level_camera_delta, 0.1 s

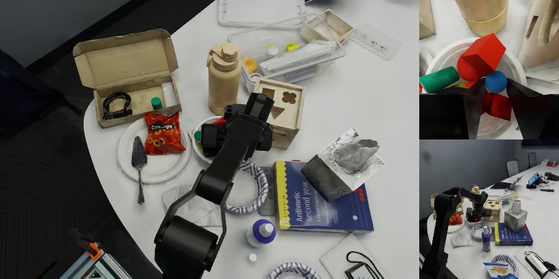R 60 700 339, -11 88 45, 99 13 -1, 27. Camera 761, 0 90 43, 100 0 0

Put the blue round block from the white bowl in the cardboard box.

R500500500500500500494
